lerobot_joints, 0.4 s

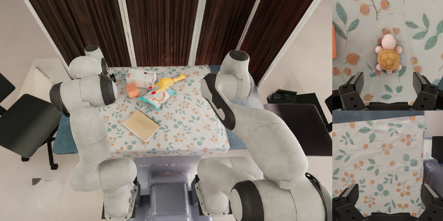R joints -1 -42 -1 -152 1 113 46, 340 -256 320, 5 2 -100, -100 5 -5, 85. L joints 6 29 6 -106 -4 134 123, 630 379 107, 0 0 -100, -44 90 0, 68. Camera -184 15 1103, 53 -2 -85, -3 -100 1
{"right_j1.pos": -0.7, "right_j2.pos": -41.7, "right_j3.pos": -1.0, "right_j4.pos": -152.1, "right_j5.pos": 0.7, "right_j6.pos": 113.1, "right_j7.pos": 46.1, "right_grip.pos": 100, "left_j1.pos": 6.5, "left_j2.pos": 28.9, "left_j3.pos": 5.6, "left_j4.pos": -105.6, "left_j5.pos": -3.6, "left_j6.pos": 134.3, "left_j7.pos": 122.5, "left_grip.pos": 80}

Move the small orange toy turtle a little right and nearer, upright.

{"right_j1.pos": -0.7, "right_j2.pos": -41.7, "right_j3.pos": -1.0, "right_j4.pos": -152.1, "right_j5.pos": 0.7, "right_j6.pos": 113.1, "right_j7.pos": 46.1, "right_grip.pos": 100, "left_j1.pos": 6.3, "left_j2.pos": 28.0, "left_j3.pos": 5.7, "left_j4.pos": -106.4, "left_j5.pos": -3.5, "left_j6.pos": 134.0, "left_j7.pos": 122.3, "left_grip.pos": 79}
